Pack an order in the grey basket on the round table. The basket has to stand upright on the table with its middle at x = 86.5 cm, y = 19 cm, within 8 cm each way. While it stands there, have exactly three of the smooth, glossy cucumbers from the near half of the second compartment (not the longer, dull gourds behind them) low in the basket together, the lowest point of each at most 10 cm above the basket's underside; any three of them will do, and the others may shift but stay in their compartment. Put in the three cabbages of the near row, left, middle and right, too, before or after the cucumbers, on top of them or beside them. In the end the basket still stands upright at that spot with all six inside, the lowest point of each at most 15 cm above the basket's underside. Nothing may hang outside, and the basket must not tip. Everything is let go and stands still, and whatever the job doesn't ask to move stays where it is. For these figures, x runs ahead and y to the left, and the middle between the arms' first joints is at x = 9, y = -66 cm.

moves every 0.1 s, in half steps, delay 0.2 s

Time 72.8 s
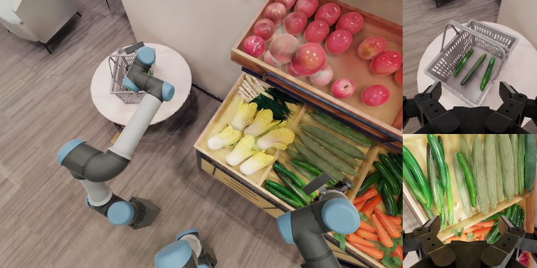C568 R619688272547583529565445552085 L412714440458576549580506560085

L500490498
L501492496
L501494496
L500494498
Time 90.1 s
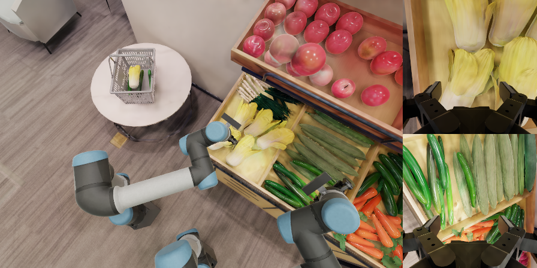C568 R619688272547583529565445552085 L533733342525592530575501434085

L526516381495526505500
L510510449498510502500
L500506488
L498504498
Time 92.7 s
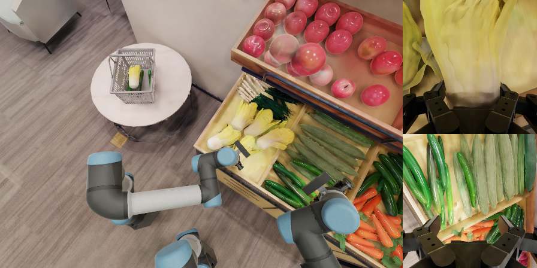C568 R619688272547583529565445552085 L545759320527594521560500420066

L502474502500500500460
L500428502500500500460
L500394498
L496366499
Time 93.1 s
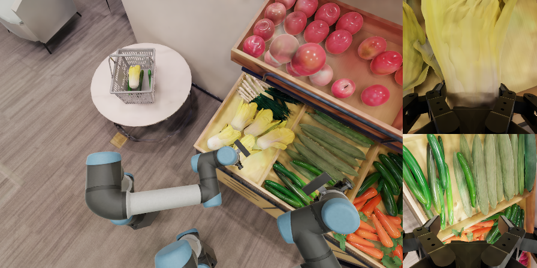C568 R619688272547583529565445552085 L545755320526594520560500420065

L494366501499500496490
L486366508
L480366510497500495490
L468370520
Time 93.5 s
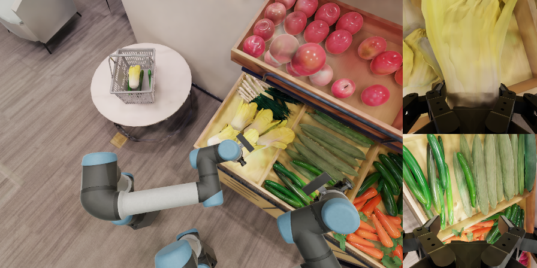C568 R619688272547583529565445552085 L544732321528594520560499420065

L463372526497500495490
L455378534
L450380537497500493490
L443388546497500495490
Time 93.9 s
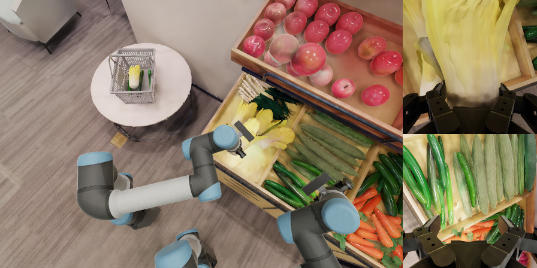C568 R619688272547583529565445552085 L538711325529594518560497420065

L438390549497500495490
L459430533
L481466513
L498494498
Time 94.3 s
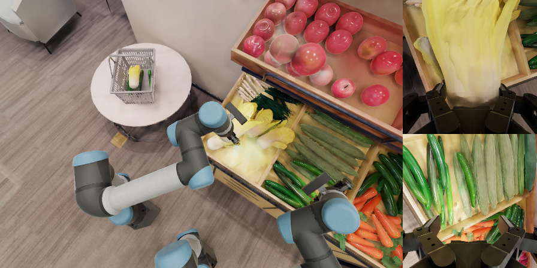C568 R619688272547583529565445552085 L528692333531594516560494420065

L500494498
L500494498
L500494500
L498496500
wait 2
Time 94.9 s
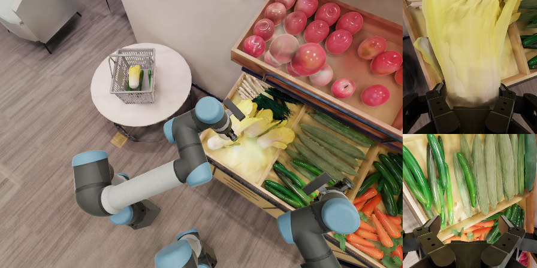C568 R619688272547583529565445552085 L528692333531594516560494420065

L496502511
L485512546505498505490
L465528597510498510490
L439546649515498519490
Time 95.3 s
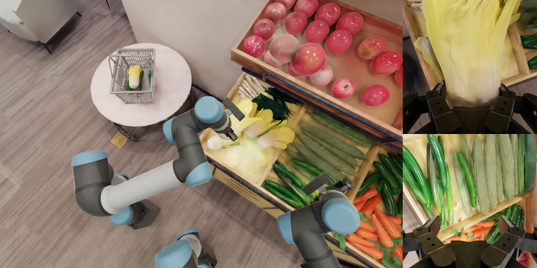C568 R619688272547583529565445552085 L527692336531594517560495420065

L407558694516498525490
L372570724516498532490
L332580745513498537490
L383556659507498526490
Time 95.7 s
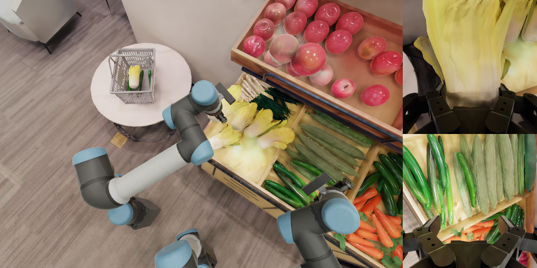C568 R619688272547583529565445552085 L512702368517595527561511421065

L356560660505498529490
L308570678504500535490
L327562655502500531490
L307562641496500532490
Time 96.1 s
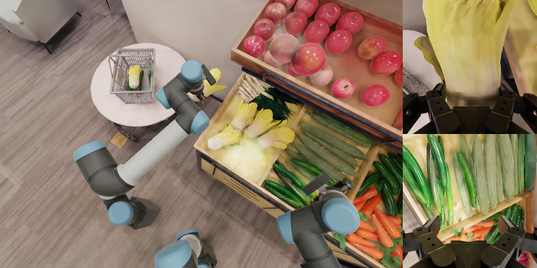C568 R619688272547583529565445552085 L482713402497595531557527423065

L262572643491500537490
L290564623492500531490
L284564598489500528490
L252570588482500531490
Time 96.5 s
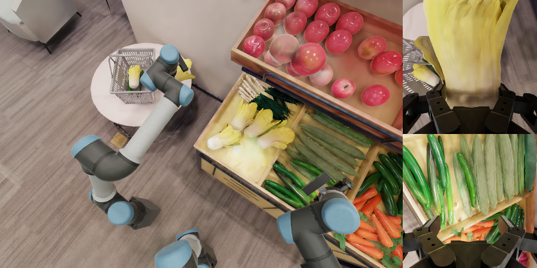C568 R619688272547583529565445552085 L442725428477593528550536421065

L278562574485500528490
L291556550483500523490
L277558538479500523490
L307550529482500519490
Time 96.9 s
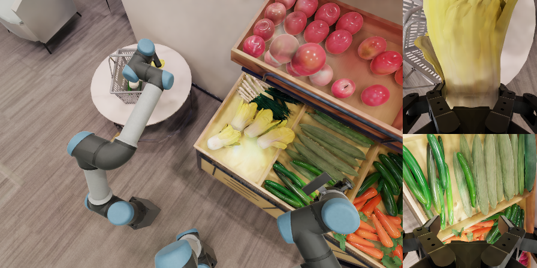C568 R619688272547583529565445552085 L408735439463591520544537418065

L333544513483500515490
L342540505483500513490
L321546501481498515490
L391530496488500510490
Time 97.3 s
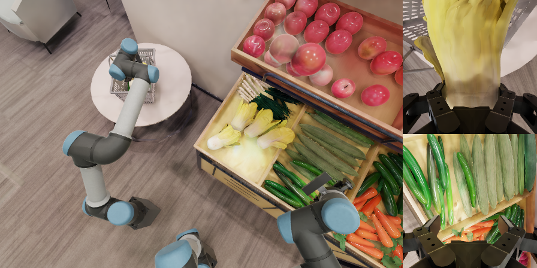C568 R619688272547583529565445552085 L370744444452587509540531414064

L452516497493500503490
L486508499
L496506501
L496506501
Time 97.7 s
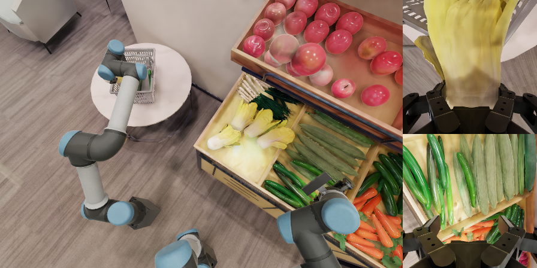C568 R619688272547583529565445552085 L357747443449586505539528412064

L498506502
L498504500
hold
hold
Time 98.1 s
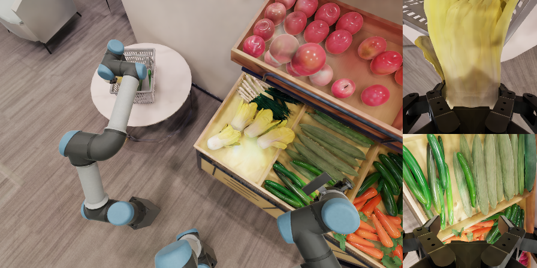C568 R619688272547583529565445552085 L357747443449586504539528412064

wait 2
L504506503502496498490
L512526510508490491490
L525556521515478483490
L539584532522468471490
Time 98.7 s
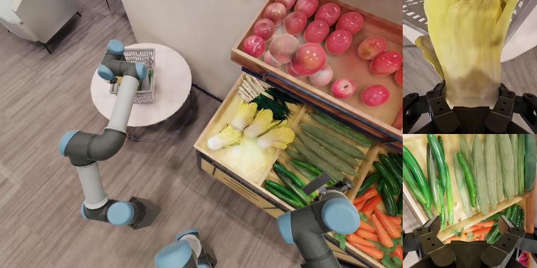C568 R619688272547583529565445552085 L357749444450587504542528414064

L549604542525458462490
L558616548527452454490
L566624551528444450490
L572624550524442446490
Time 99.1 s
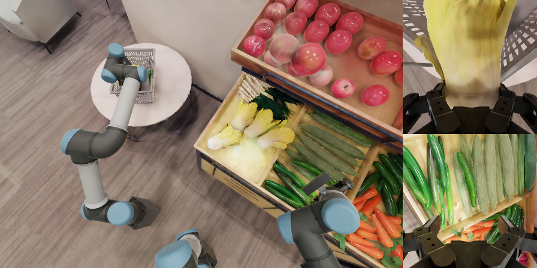C568 R619688272547583529565445552085 L366766451469595509567528432064

L574618549521440443490
L573608544517444442490
L570596538513446443490
L564584530510452447490
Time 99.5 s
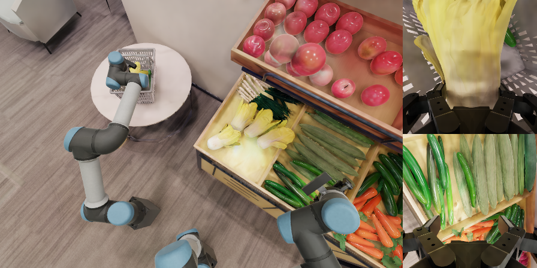C568 R619688272547583529565445552085 L379787460499598517594507465064

L555568522505458452490
L544556516501466460490
L533542510500474467490
L520528504500484480490
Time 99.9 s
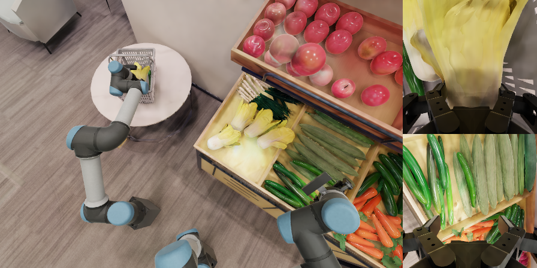C568 R619688272547583529565445552085 L390799466524594526597478492064

L508516500498494491490
L501510496
L499508496
L498506498
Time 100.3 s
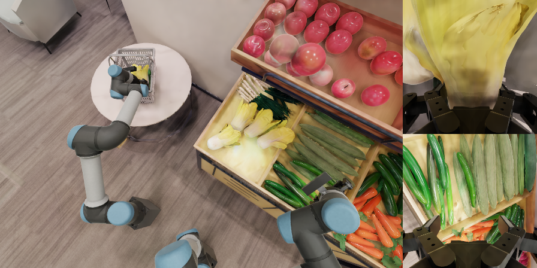C568 R619688272547583529565445552085 L392802466530591527595469498064

L498504498
L498504498
hold
hold
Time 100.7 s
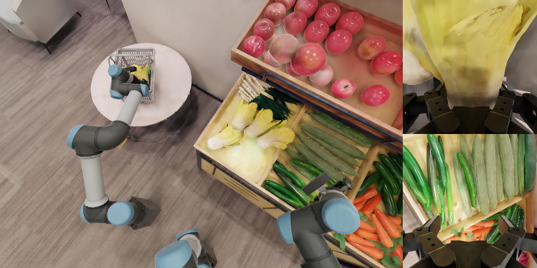C568 R619688272547583529565445552085 L392803466530592527595469498064

hold
L500502500500500500521
L500500500500500500521
L500500500500500500521
